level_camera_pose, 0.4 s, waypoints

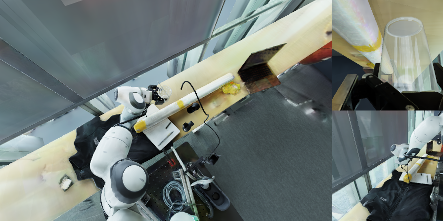R 3 849 410, 73 61 31, -40 2 91, 79. Camera 986, 2 94 33, 100 -2 0
R501712353573561531460502591079

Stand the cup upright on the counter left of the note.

R475705344553561559425501566079
